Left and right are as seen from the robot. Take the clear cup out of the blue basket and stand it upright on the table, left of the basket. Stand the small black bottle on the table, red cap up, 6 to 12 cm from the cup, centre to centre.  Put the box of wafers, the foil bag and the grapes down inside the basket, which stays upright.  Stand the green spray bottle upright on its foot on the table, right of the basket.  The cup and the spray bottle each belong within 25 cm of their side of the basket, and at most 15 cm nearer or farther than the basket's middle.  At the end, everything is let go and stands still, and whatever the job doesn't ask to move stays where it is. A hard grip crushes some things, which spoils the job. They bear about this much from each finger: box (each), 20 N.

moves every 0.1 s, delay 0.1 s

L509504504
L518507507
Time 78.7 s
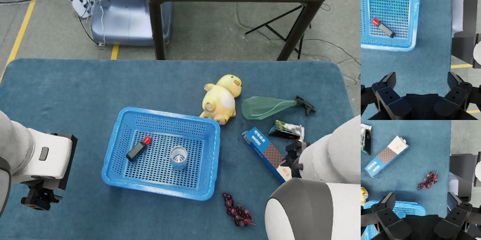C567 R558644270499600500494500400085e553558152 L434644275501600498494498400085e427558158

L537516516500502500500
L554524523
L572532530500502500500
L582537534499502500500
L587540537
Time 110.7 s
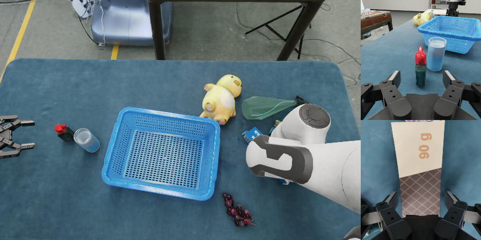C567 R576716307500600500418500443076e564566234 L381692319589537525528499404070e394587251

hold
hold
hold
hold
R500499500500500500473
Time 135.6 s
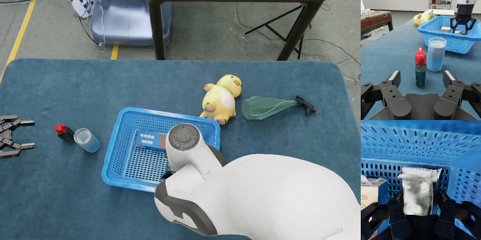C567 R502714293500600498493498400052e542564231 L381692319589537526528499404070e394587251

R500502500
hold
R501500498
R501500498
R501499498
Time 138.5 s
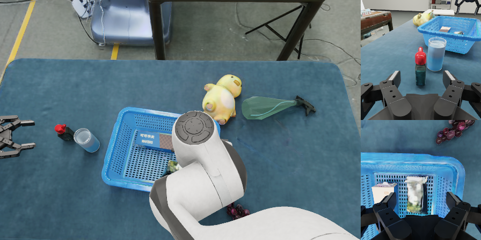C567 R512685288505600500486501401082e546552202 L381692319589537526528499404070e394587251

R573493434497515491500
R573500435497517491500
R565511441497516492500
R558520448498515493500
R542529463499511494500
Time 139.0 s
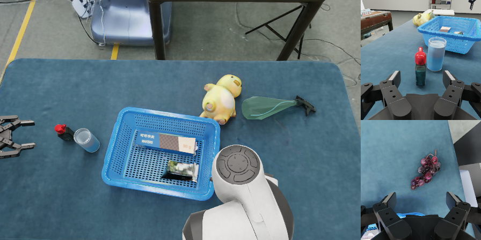C567 R538685266516599494471499404082e548551179 L381692319589537526528499404070e394587251

R527535477500509496500
R512533490501506498500
R503530498500504500500
R497521502
R495514504
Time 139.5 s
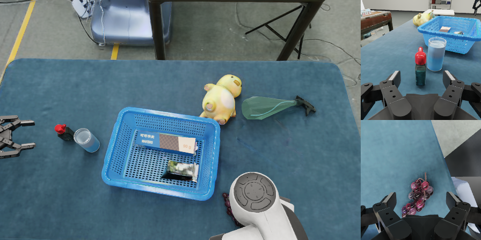C567 R549695257520598493464501407082e547551178 L381692319589537526528499404070e394587251

R494509505
R495505506
R495504506
R495503506
R496502505
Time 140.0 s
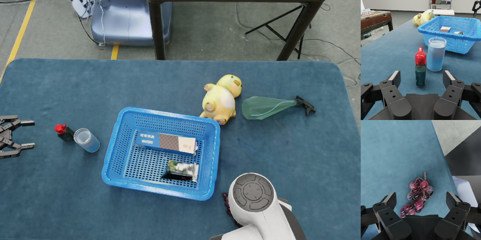C567 R548697257519598493463500407082e547551183 L381692319589537526528499404070e394587251

R498502504
R499501502
hold
hold
hold
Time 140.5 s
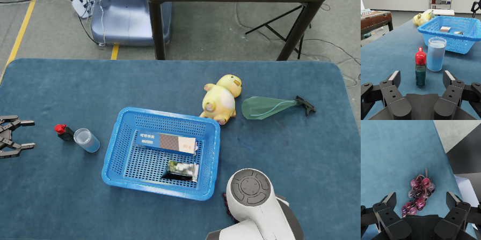C567 R547698259519598492462499408082e547551186 L381692319589537526528499404070e394587251

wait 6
R503508498501501499500
R504517496501502499500
R506532494
R506544492499503501500
R504545492498503502500
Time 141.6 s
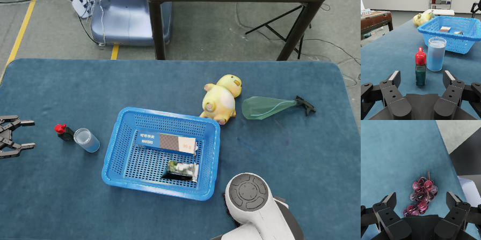C567 R549701259522597495462503408082e547551190 L381692319589537526528499404070e394587251

R500542493497503503500
R497533496497503504500
R496525501497502503500
R497516504498502503500
R498510505
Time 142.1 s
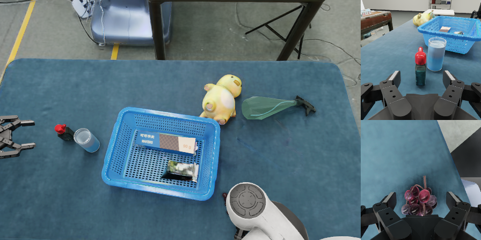C567 R550713256521598493461502408082e552553206 L381692319589537526528499404070e394587251

R499506504
R501504503
R501503502
R501503502
R501503502
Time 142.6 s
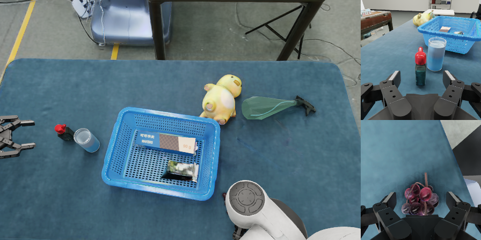C567 R550714256520598492460501408082e554553209 L381692319589537526528499404070e394587251

R501503501
R501502500
hold
hold
hold
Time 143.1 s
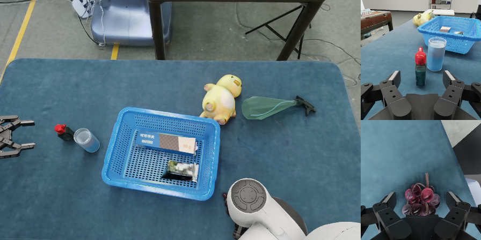C567 R550715257518598491459500409082e555554211 L381692319589537526528499404070e394587251

hold
hold
R500499500500499499460
R500499500500499499460
R500499500500500499460
R500499500500500499460
